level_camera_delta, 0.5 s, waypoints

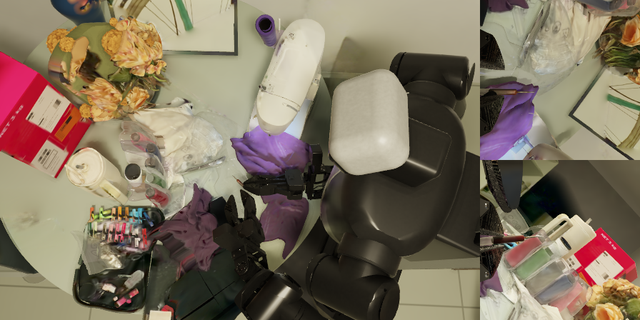R 21 1110 250, -100 0 -2, -2 63 78, 9. L -7 1076 213, -17 48 86, 81 -43 39, 27. Camera 1258, 0 96 28, 100 0 0

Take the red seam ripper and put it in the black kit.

R493500500499501500491 L504501506500500500501
